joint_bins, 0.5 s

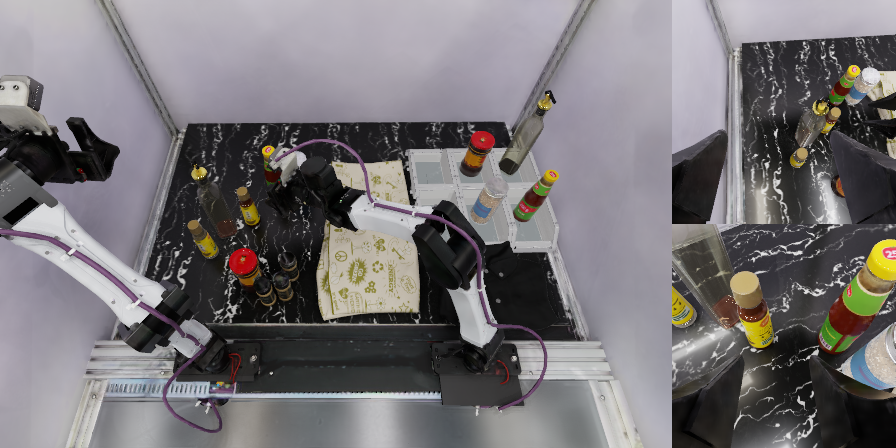R joints 50 120 89 13 -11 -4, 375 178 163, 46 83 -31, 88 -48 1, 57. L joints 55 82 127 -78 57 28, 249 439 475, 95 -9 -30, -9 -100 1, 86. Camera -189 13 951, 51 1 -86, 0 -100 -1

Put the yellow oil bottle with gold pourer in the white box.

131 138 141 124 126 128 165 128 128 128 128 128 128 255
